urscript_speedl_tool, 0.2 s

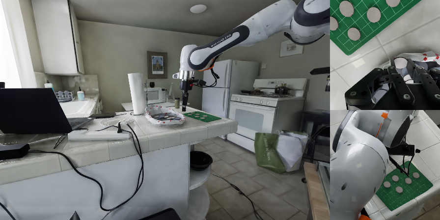R 109 170 808, -7 100 3, -11 2 -99, 29. Camera 237, 0 21 98, 100 2 0

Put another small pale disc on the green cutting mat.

speedl(in_tool([0.096, -0.023, 0.003, -0.02, 0.04, 0.05]), a=5)
rq_move(201)
